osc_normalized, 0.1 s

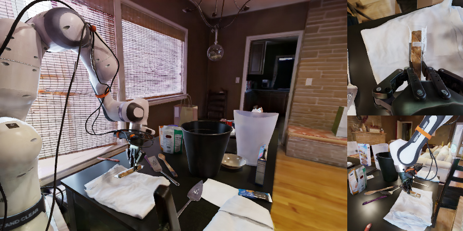R 420 76 95, -28 -16 -95, -6 99 -15, 26. Camera 12 -601 533, 70 68 -22, 70 -71 1

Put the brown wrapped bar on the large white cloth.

[-0.004, 0.010, -0.080, -0.001, -0.001, -0.005, 1.00]
